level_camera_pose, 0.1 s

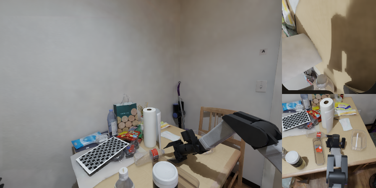R 144 488 652, -52 58 62, 22 80 -56, 64. Camera 525, -1 14 99, 100 4 0
R536622413448558562522580444064

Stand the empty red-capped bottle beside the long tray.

R536621414447558562522580444065
